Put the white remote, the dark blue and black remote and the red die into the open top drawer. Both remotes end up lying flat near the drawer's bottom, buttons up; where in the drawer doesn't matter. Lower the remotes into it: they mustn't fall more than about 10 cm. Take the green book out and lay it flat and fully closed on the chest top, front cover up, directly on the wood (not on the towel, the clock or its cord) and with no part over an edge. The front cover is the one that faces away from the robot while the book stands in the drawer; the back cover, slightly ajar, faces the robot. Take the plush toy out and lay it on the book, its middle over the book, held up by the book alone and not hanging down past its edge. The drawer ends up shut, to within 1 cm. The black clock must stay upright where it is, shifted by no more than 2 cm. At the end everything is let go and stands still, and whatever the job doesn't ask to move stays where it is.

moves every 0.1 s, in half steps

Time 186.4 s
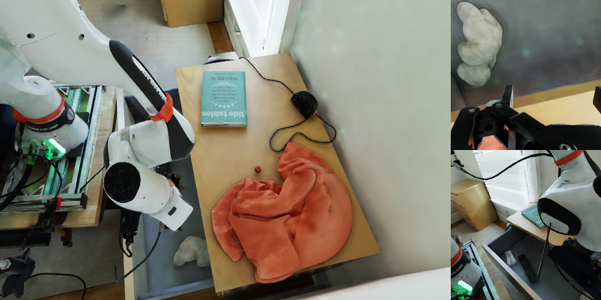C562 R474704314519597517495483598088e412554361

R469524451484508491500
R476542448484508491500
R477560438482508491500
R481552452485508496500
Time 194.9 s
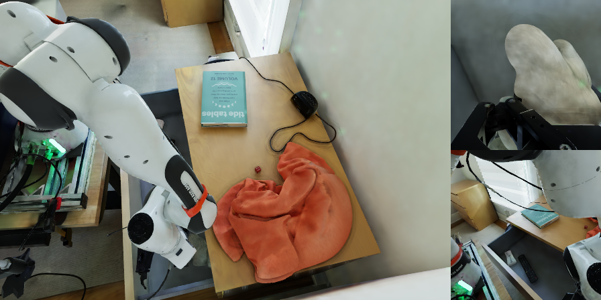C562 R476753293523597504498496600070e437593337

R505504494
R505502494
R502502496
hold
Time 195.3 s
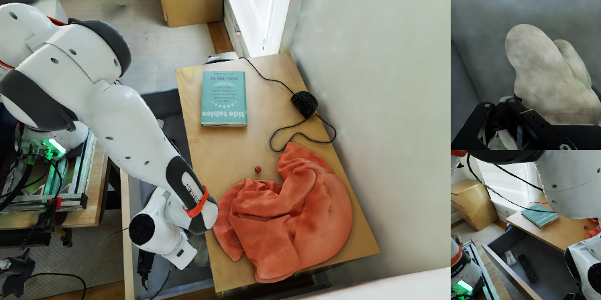C562 R476754293524597504498497600070e438593337

hold
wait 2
R484486501499516506490
R466474504500530510490
R452464509500542514490
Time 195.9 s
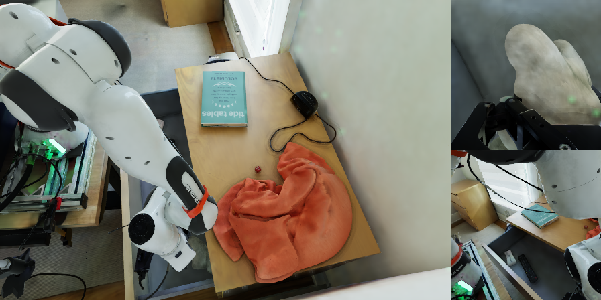C562 R475754291522598501508497600070e438593338

R439452518501548516490
R435442526503550518490
R434436528503550518490
R434428531504550517490
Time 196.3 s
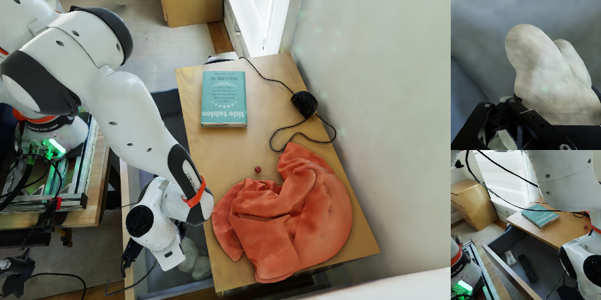C562 R468750291515599498530497595070e439590342

R433422534503550515490
R446396545508546512490
R457372557513544508490
R473346570517540503490
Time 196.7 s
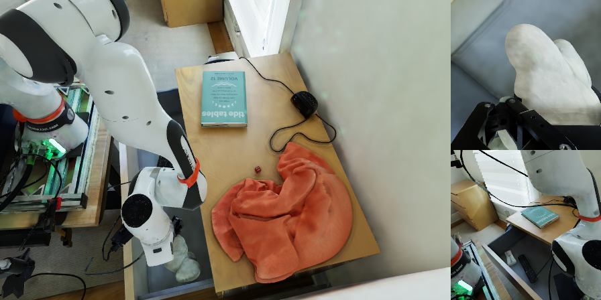C562 R462738293506600496555500583070e437580352

R480374565514528500490
R484368572517526496490e409380558
R481364574518526495490e390380552
R479350575519530496490
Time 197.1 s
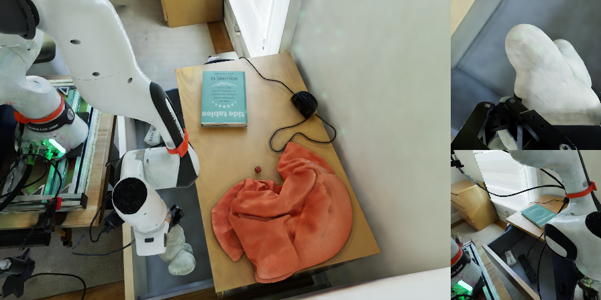C562 R462723297506600499565497576070e430567361

R484338582520532494490
R487378577517524493490
R492380586519524492490
R497388602517524493490
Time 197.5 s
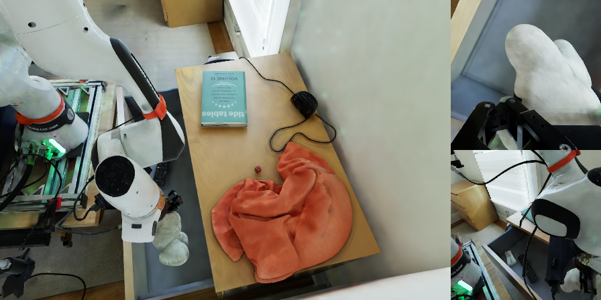C562 R462703303507600503575492565070e414554367

R506384615515528494490
R518402631513526491490
R524424639512520489490
R523444635509516489490
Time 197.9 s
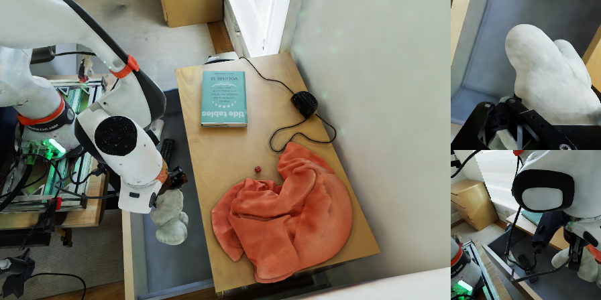C562 R465689315507600504584492554070e394545368

R513464603509510492490
R517476595504508492490
R523484593499508496490
R529488602497510495490
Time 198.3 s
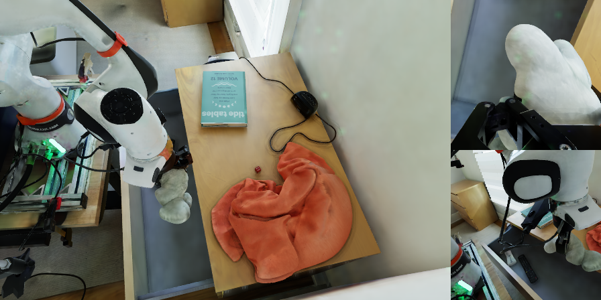C562 R469685329509599504587490548070e385544367

R523490586497506495490
R523490586497506495490
R522488584497506495490
R526484594497508495490
